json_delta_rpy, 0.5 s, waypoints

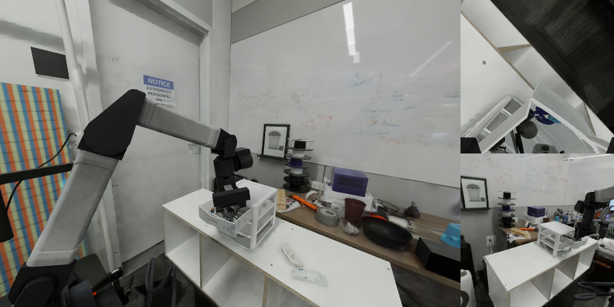R 415 -95 146, 5 -18 -98, -75 64 -15, 35. Camera 49 -395 444, 75 63 -19, 64 -77 2

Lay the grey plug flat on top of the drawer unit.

{"arm": {"position": {"x": 0.5, "y": -0.1, "z": -3.1}, "rotation": {"roll": 0.0, "pitch": -0.9, "yaw": 0.0}}}
